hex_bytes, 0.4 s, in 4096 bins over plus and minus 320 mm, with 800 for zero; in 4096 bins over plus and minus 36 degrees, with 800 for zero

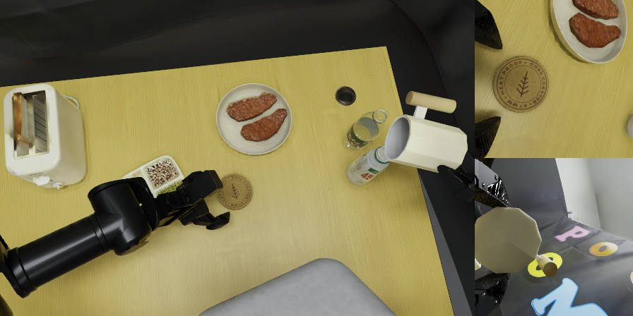R 345 639 193, -83 -44 33, 13 43 89, 80. L -43 991 167, 50 82 27, 48 -1 -88, 92. Camera 1017, 0 96 26, 100 0 0

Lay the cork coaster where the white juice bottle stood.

8008008008008008009467E78058578067FC802000
